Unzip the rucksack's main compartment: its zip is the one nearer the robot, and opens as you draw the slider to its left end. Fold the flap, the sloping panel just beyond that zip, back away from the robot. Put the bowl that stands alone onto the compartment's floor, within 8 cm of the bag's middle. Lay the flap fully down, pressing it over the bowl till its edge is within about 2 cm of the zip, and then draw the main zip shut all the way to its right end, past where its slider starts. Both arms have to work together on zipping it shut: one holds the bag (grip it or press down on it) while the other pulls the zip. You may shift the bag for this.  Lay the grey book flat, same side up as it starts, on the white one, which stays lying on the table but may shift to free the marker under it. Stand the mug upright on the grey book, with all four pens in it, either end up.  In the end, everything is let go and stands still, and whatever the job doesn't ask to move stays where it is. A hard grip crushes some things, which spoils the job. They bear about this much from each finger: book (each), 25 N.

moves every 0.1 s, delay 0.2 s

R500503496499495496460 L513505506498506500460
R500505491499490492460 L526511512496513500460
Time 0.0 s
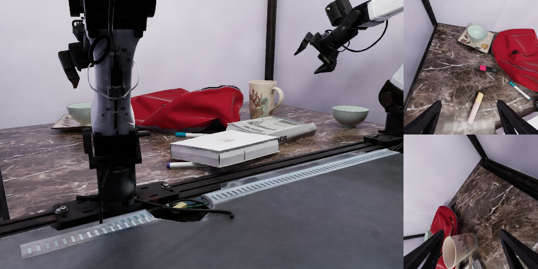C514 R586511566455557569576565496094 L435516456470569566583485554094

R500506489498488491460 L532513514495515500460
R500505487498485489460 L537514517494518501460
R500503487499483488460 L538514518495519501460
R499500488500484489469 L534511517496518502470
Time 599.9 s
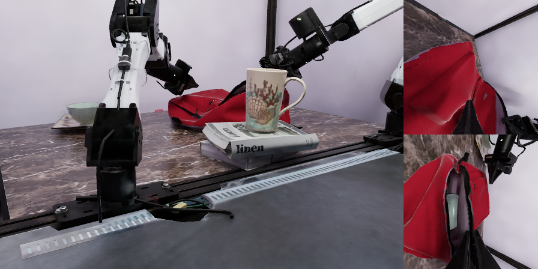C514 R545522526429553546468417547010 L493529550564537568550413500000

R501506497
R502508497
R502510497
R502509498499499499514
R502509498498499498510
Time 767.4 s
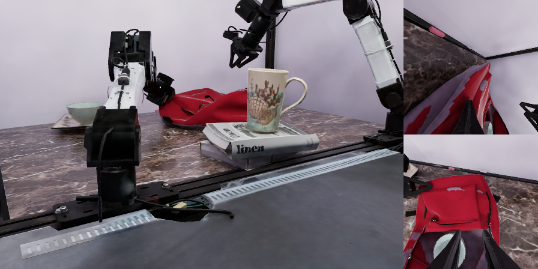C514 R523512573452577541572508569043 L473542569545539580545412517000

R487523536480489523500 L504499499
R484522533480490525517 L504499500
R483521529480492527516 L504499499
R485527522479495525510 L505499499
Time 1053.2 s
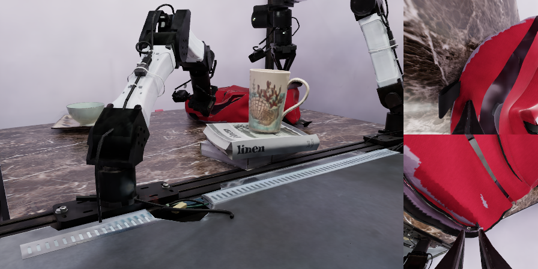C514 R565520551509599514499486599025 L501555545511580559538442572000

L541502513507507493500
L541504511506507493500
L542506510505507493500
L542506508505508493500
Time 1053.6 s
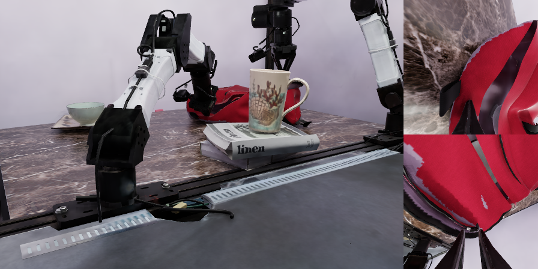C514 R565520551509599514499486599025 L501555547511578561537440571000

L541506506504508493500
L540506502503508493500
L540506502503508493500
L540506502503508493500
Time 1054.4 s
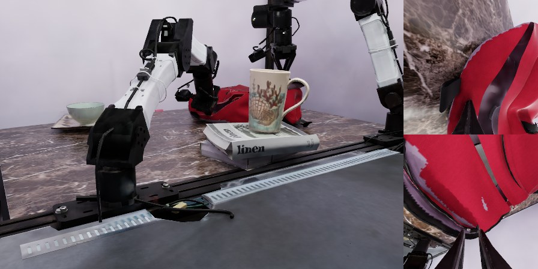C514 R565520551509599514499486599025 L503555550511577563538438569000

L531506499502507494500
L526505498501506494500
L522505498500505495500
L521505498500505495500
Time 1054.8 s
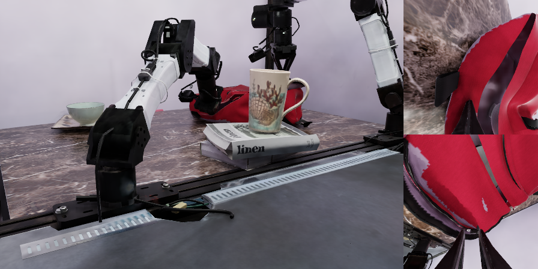C514 R565520551509599514499486599025 L506555550513576564538436567000

L521505498500505495500
L521505498500505495500
L521505498500505495500
L521505498500505495500
L521505498500505495500
L521505498500505495500
L521505498500505495500
L521505498500505495500
L521505498500505495500
L500500500500500500500
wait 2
L502500500
L502495499
L501490498
L501484497
L501479496
L500473495
L500469494
L500469495
L501468498
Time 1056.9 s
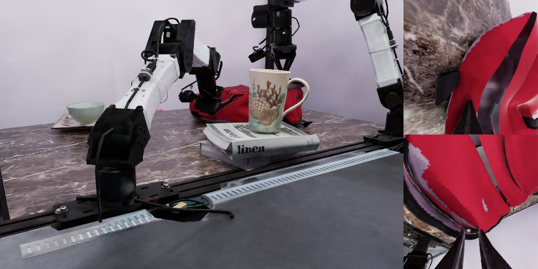C514 R565520551509599514499486599025 L506556549513577563538438568000

L502467501504501498500
L502466502504501498500
L502466502505501498500
L502466503505501498500
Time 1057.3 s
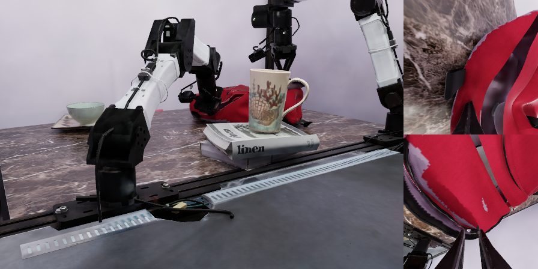C514 R565520551509599514499486599025 L505556548512578561539439570000

L503467504506500498500
L504466508507500497500
L505466511509500497500
L505469512509500497500
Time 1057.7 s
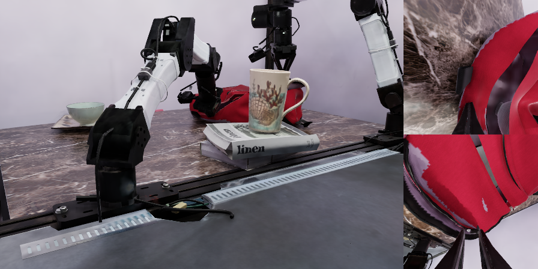C514 R565520551509599514499486599025 L505556545511581558540443572000

L505476511508500497500
L504485510506500498500
L503493508504500498500
L503498505
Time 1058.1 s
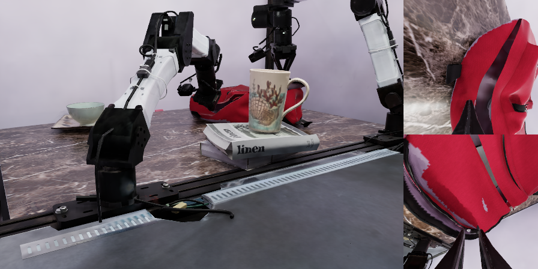C514 R565520551509599514499486599025 L505549547513578562539439569000

L502502503
L501505501
L501506500
L501507499
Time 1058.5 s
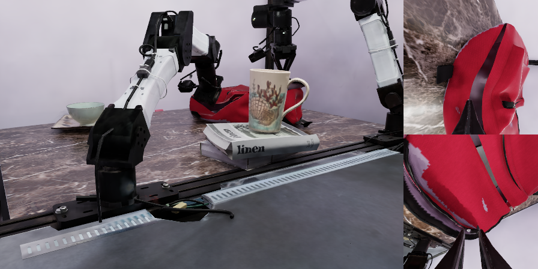C514 R565520551509599514499486599025 L506546549513575564538436567000

L500508499
L500508498
L500508498
L500508498
L500508499
R503501502500503500500 L502511503499501499500
R505501504500507499500 L505515508500502498500
R508501506500510498500 L507518510500503497500
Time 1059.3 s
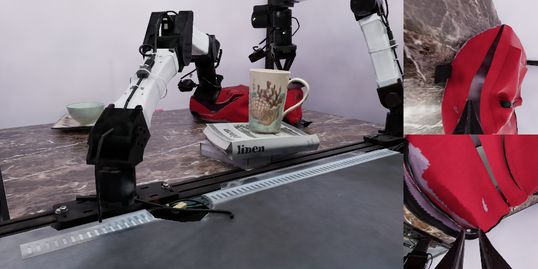C514 R565520551509599514499486599025 L506546549514575565537436567000

R509501507500513498500 L507520511500502497500
R510502507500514497500 L504518507500502498500
R511505507499515496500 L501515505
R509507505498512495500 L500514502
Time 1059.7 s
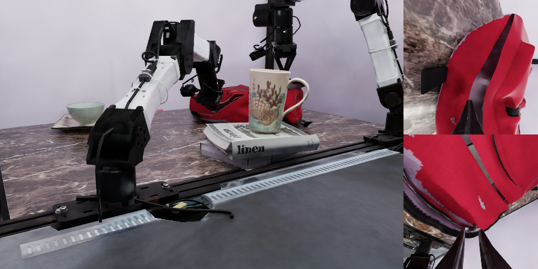C514 R567519553508599514508485599025 L508551552517574565537434566000

R506508503498508495500 L499516502
R504509500498505495500 L498521500
R504509499498503496500 L497524498
R503508499498502496500 L497524498
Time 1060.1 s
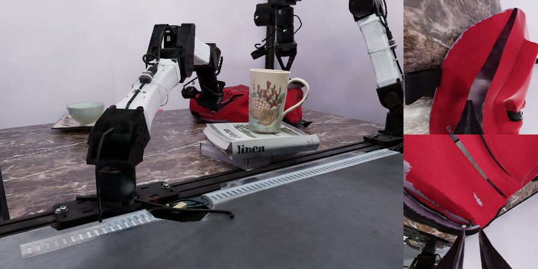C514 R568518554510599513516485598025 L509552553518573566537433564000

R503508499498502496500 L497523498
R503507499498502497500 L497523498
R502505500 L496523498
R501502500 L496522497
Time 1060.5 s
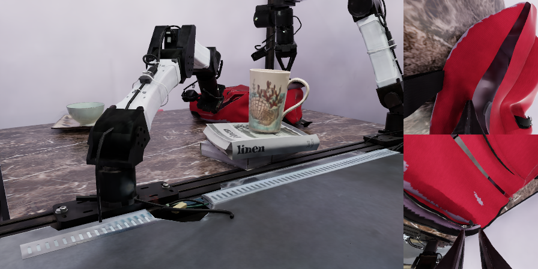C514 R569520554513598512517486598025 L509554553518572566536432564000

L496522495496500501500
L496522494496500501500
L495522494496500501500
L495522494495500501500
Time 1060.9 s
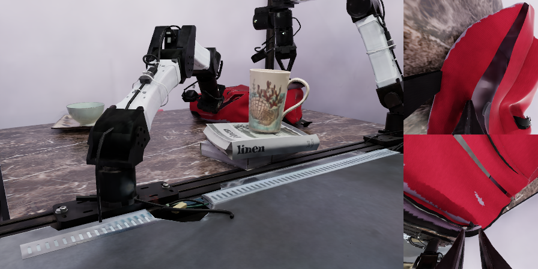C514 R569520554513598511518486597025 L509554554519571568536431563000

L495523492494500502500
L494522491494500502500
L495522491494500502500
L496522491493500502500
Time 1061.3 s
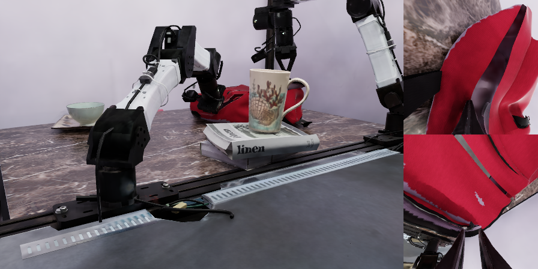C514 R569520554513598511518486597025 L510554555519570569536429561000

L497521490493500502500
L497521489492500502500
L497520490493500502500
L497520490493500502500
L497519490493500502500
L497519491493500502500
L497519491493500502500
L498519491494500502500
L498518491494500502500
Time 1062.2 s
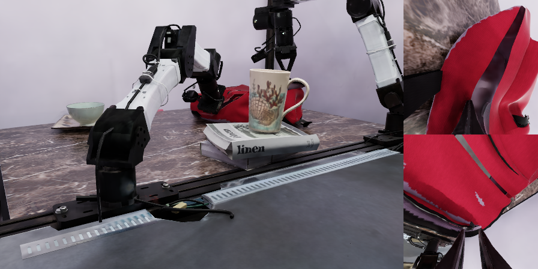C514 R569520554513598511518486597025 L510554555520569570535429561000

L498518491494500502500
L497518491494500502500
L497519491494500502500
L497518491494500502500
L497519491494500502500
L500500500500500500500
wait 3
R500504500499506500500 L500504500
R500507500499511501500 L500506500
R500507499499511501500 L500506500
R500509499499509501495 L500509500
R498509500499507502495 L500512500
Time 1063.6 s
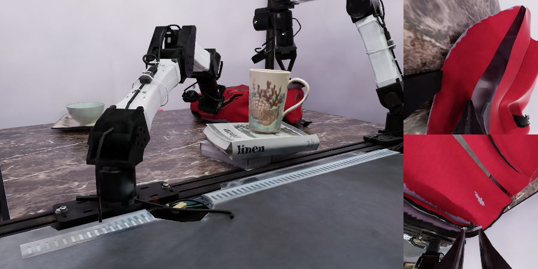C514 R570522554515598510523487596025 L510554555520569570536429561000

R497508500499505502500 L500512500
R496507501500504502500 L500512500
R495508502501503503500 L500512499
R495507502501503503500 L500512498
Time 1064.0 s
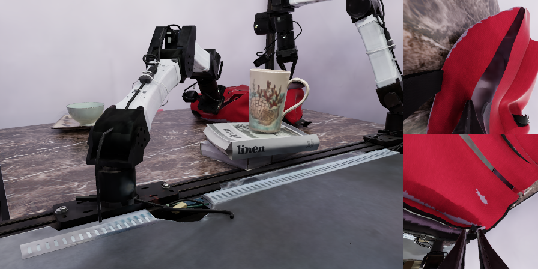C514 R571524553517598508527488596021 L510554556520568570535428560000

R495505502501502503500 L500512499
R494500503501502504500 L500512498
R494499502501502503500 L499512498
R495498501501502503500 L499512498
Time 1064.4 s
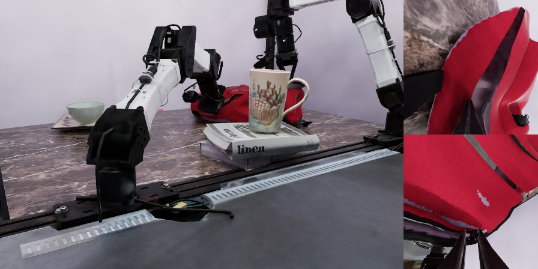C514 R571526553517598508527488595021 L510554556520568571535428560000

R495498501501502503500 L499512498
R495498501501502503500 L500512498
R496498501 L500512498
R497498500 L500512498
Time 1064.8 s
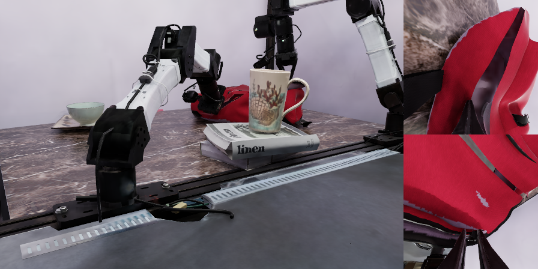C514 R571526554516598508528488595021 L510554556520568571535428560000

R498498500 L499512498
R499498500 L499512498
L500512498
L500511498
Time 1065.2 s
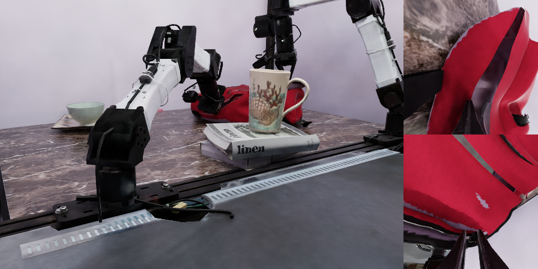C514 R570526554515599508530488595021 L510554556520568571535428560000

L500512498
L499512498
L499512498
L499512498
L500512498
L500512498
R501498500500499500495 L500512498
R502498500500499500495 L499512498
R502498500500499500495 L499512498
R502498500500499500495 L499512498
R502498500500499500495 L500512498
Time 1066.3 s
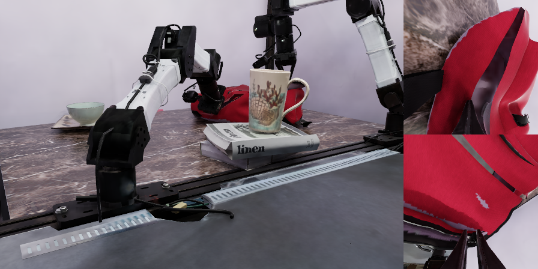C514 R570526554515599508530488595016 L510554556520568571535428560000

R502498500500499500495 L500512498
R502498500500499500495 L500512498
R502498500500499500495 L499512498
R502498501501499500495 L499512498
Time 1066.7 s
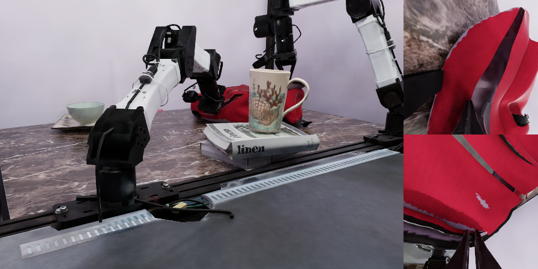C514 R570526553514599507530489595008 L510554556520568571535428560000

R503498502501500499495 L499512498
R503498502 L499511498
R503498502 L499511498
R502498502502500500508 L499511498
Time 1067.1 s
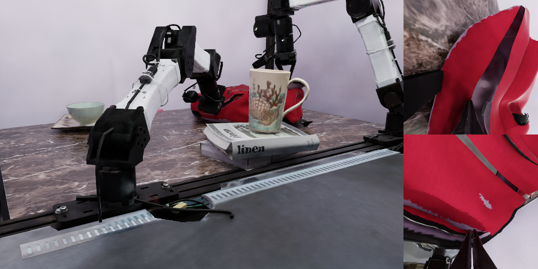C514 R570526553514599506529490595004 L510554556520568571535428559000

R502498502 L499511498
R502498502 L499511498
R502498502 L499511498
R502498502 L499511498
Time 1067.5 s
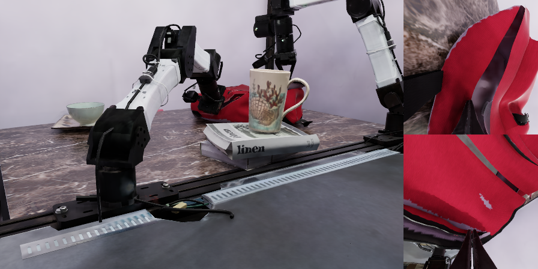C514 R570526553514599507529490595004 L510554556520568571535428559000

R503498501 L499511498
R502498501 L498512498
R502498501 L498512498
R502498502 L498512498
R502499501 L499511497
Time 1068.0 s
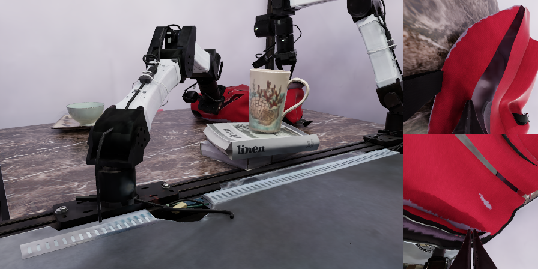C514 R570526553513599507529489595004 L510554556520568571535428559000

L499511497
L498511497
L498511497
L498512497
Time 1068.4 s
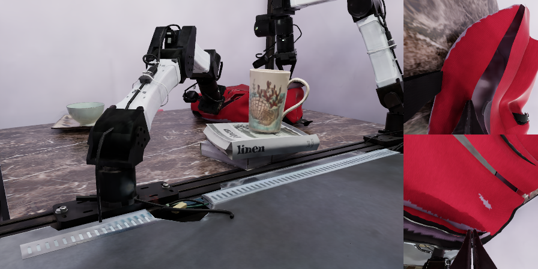C514 R570526554513599508529488595004 L510554556521567571535427559000

L498511497
L497511497
L497511497
L498511497
L498511497
L498511497497500501500
R501498499499499500500 L498511497
R502496499499498501500 L498511497
R503495498498497503500 L498511497497499501500
R504493498498497504500 L498511497497499502500
R504493498498497504500 L497511497497499502500
R503493497498497505500 L496511497497499502500
R503494497497496505500 L494511497497498502500
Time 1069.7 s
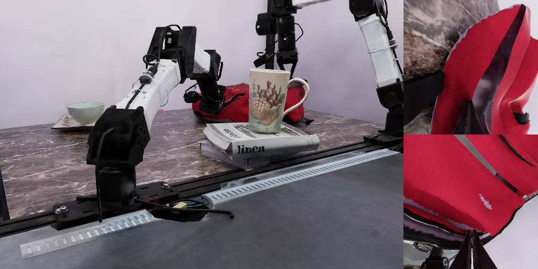C514 R571524554512599509527488596004 L511554556523567571535427558000

R503495496497496506500 L494511497497498502500
R503495497497496506500 L493511497497498503500
R503496497497496506500 L492510498498498503500
R501496498498497505500 L492509498498497503500
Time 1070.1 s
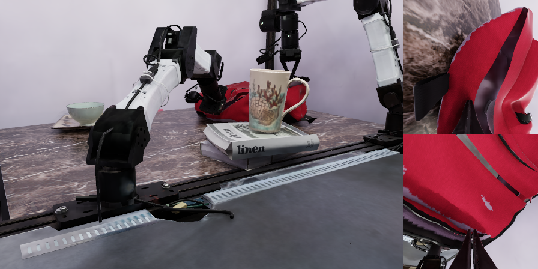C514 R573523553508599508524490597005 L512555556524567570535427558000

R499498499498499504500 L491509498498497503500
R498498499498500503500 L491509498498497503500
R498499500498500503500 L491509498498497503500
R498499500498500503500 L491509498498497503500
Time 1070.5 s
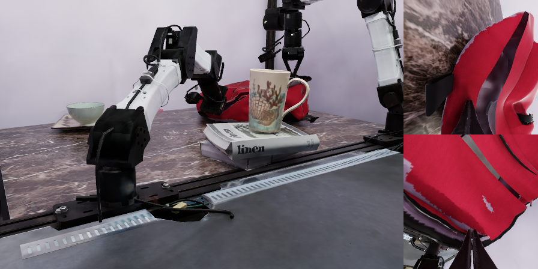C514 R574522553506600508522491597005 L512555555524567570535427558000

R498499500498500503500 L491508499498497503500
R498499500 L491508499498497503500
R498499499 L491509498498497503500
R498499499 L491509498498497503500
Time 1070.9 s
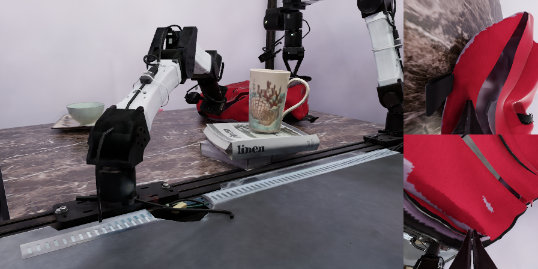C514 R574522553505600506522493597005 L512555556524567570535427558000

R498499499 L491509498498497503500
R498499500 L491508498498497503500
R498499500 L491508498498497503500
R498499500 L491508498498497503500
R497500500501500506500 L491509498498497503500
R496500500502500511500 L491509498498497503500
R495501501503499516500 L491509498498497503500
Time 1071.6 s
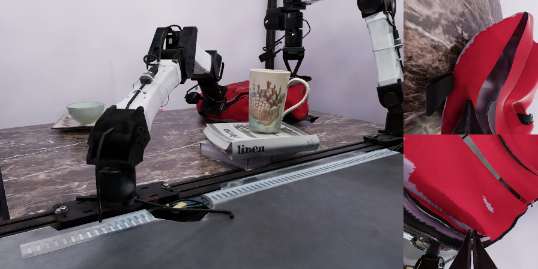C514 R574522553502600506522494597005 L512555556524567570535427558000

R493502503504499519500 L491508498498497503500
R491502507505499520500 L491509498497497503500
R490503508505499520500 L491508498497498503500
R487502511506498521500 L491508498497498502500
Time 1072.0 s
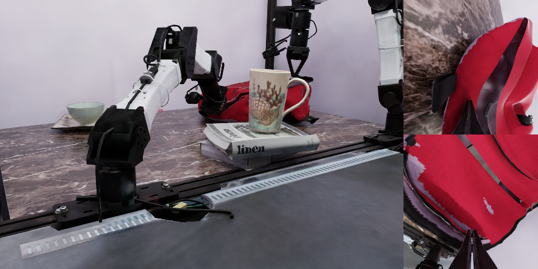C514 R575522550488599506523497597005 L513555556523567570535427558000

R486502511506498522500 L491508498498498502500
R485500512507498523500 L491508498498498502500
R485497513507498524500 L491508498497498502500
R485494514508498525500 L491507498498498502500
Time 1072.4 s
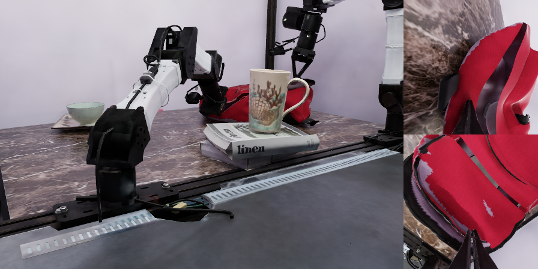C514 R576524550475596507522499597006 L513555556523567571535427558000

R485492514508498526500 L491508498497498502500
R486492514508497526500 L491508497497498502500
R486491514508497526500 L491508498497498502500
R485490515509497527500 L491507498497498502500
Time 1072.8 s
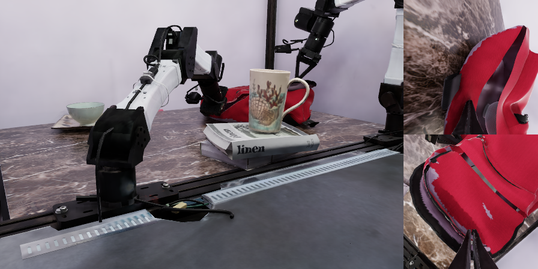C514 R577524549458590509523501597006 L513555556523567571535427558000

R484489515509497527500 L491507498498498502500
R483488515509496522500 L491507498498498502500
R481488515508496517500 L492507498498498502500
R481488516507496513500 L492505499498498502500
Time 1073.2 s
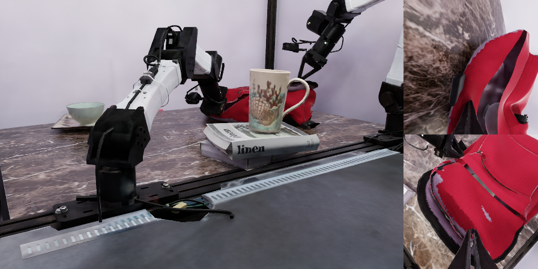C514 R578525549444582511523502597006 L512555555523567570535427558000

R481489516507497512500 L492505499498498502500
R481489516507497512500 L492506498498498502500
R481489516507497512500 L492506498498498502500
R481489516507497512500 L492506498498498502500
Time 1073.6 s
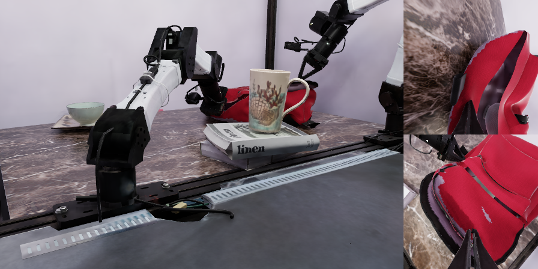C514 R578524549443581511522503597006 L512555555523567570535427558000

R481489516507497511500 L492506498498498502500
R482490515507497510500 L492506498498498502500
R484492513506498508500 L493506498
R487494511505498506500 L494506498
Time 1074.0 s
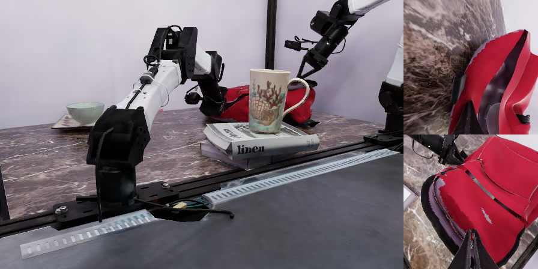C514 R577523550439578512521502598006 L512556556522568570535427559000

R490496509504499504500 L495505498
R493497506503499503500 L497505498
R496497503502500502500 L497505498
R498498502 L498504498
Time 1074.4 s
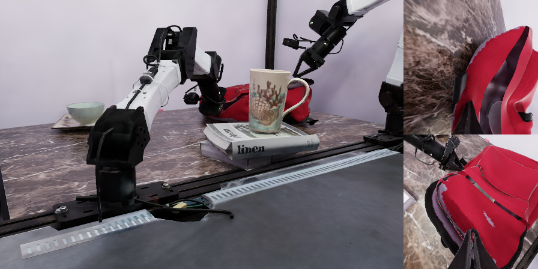C514 R574522553435575514520500598006 L511556556521568570535428559000

L498504498
L498504498
L498504498
L498504498
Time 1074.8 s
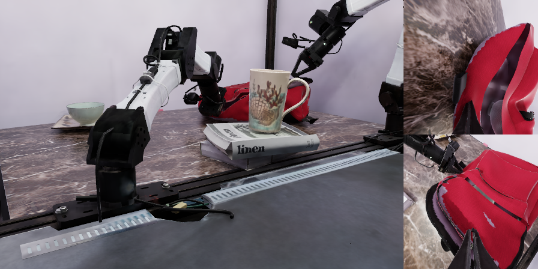C514 R574522553434574515520499598006 L511556556521568570535428559000

L498504498
R501501498 L498504498
L498504498
R501501498 L498504498
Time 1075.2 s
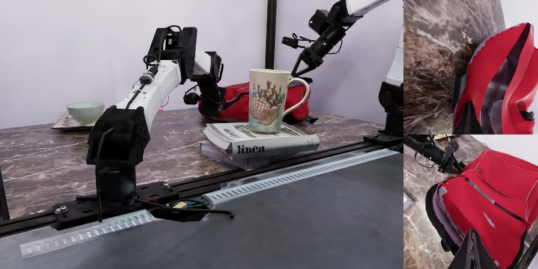C514 R574522554434574515521499598006 L511556556521568570535428559000

R501501498 L498504498
R501501498 L498504498
R501501498500499499518 L497500496
R501501498500499499518 L497495495
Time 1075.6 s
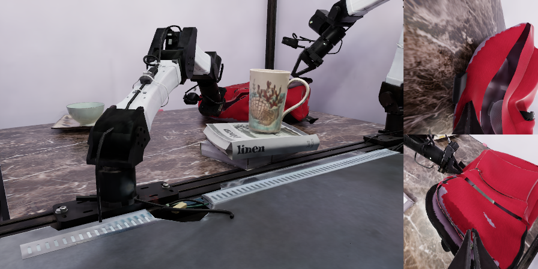C514 R574522554434574515521499598006 L511556556521568570535428559000

R502501498500499499513 L496491493
R506507494497500496500 L496484493
R508509493496501494500 L495479492
R508510493496501494500 L496475493
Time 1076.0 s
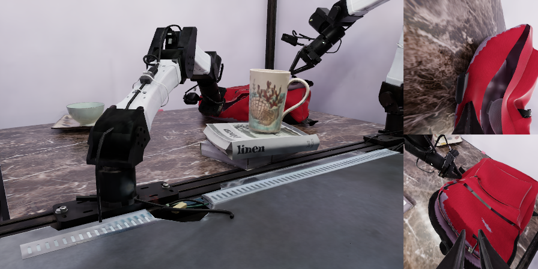C514 R572519555431570517520496598023 L510556554520569569535429561000

R509504493495501490500 L493468487501500500530
R510497494495501486500 L491460482502500499530
R509490497496501484500 L489452480504500499522
R508491499497501484500 L492445484506501498500
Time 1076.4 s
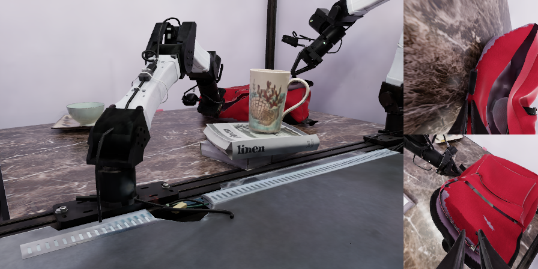C514 R573518553435575515520498598023 L507558548518574565536434566028

R510500498495501484500 L496442491509502497500
R511509496494501487500 L501441501512502496500
R510508497495501488500 L503438505514502496500
R508506498496501490500 L505435508515502495500
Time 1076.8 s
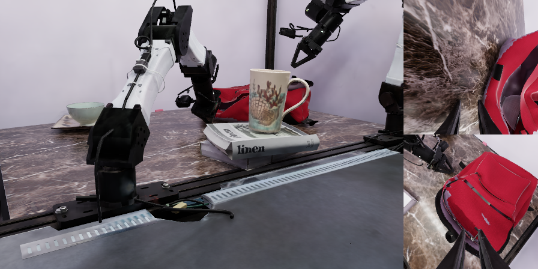C514 R574514553442580514520497598023 L503558540516579560537439570029

R506502500497501490500 L505433509516502495500
R505502501498500491500 L505431511516502495500
R506503501497501492500 L506429513517502495500
R505505500497501493500 L507429516518503495500
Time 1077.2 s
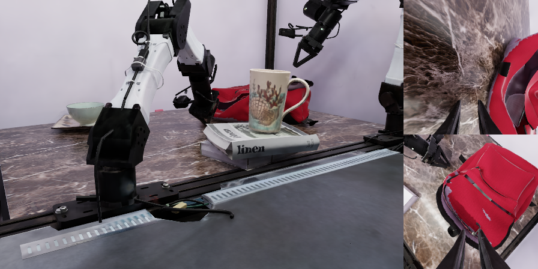C514 R575513553447584513521498598023 L502558536515580557537442572029

R505506500498500494500 L508429518518503494500
R504507501498500495500 L509429521519503494500
R503506502498500496500 L510429522520502494500
R502506502499500496500 L510429522520503494500
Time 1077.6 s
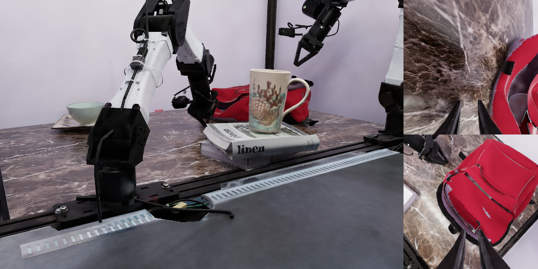C514 R576513552449585512521498598023 L501558535515581556538443573029

R502505503499500496500 L510429522520503494500
R502505502499500497500 L510431523519502494500
R501503501 L511431524520502494500
R501500500500500498500 L510433522519502494500
